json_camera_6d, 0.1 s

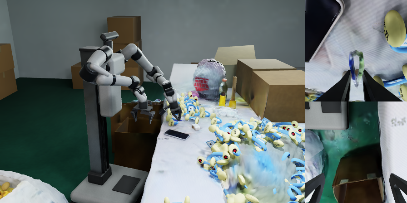R -59 118 1675, -2 93 37, 94 14 -30, 89. L 174 115 1850, 32 88 36, -9 -35 93, 16. Camera 820, 0 -94 -34
{"right": {"position": [-0.059, 0.118, 1.675], "rotation": [0.330, -0.342, 0.880, 0.944, 0.139, -0.299], "gripper": 0.089}, "left": {"position": [0.174, 0.115, 1.850], "rotation": [-0.944, 0.329, 0.030, -0.093, -0.352, 0.931], "gripper": 0.016}}

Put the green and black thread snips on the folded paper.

{"right": {"position": [-0.059, 0.118, 1.675], "rotation": [0.330, -0.342, 0.880, 0.944, 0.139, -0.299], "gripper": 0.089}, "left": {"position": [0.184, 0.061, 1.832], "rotation": [-0.940, 0.329, 0.088, -0.037, -0.354, 0.934], "gripper": 0.010}}
